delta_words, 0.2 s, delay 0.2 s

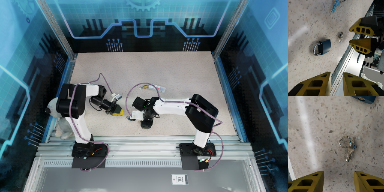R 2 918 347, -17 99 -1, 11 3 99, 33. L -144 886 394, 82 48 -31, 46 -88 -15, 13. Camera 946, -1 86 51, 100 1 0

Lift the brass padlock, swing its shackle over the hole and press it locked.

R left 17 up 24 away 9 tipaway 2 ccw 1 tipleft 8 open 1 L right 0 tipaway 0 close 1
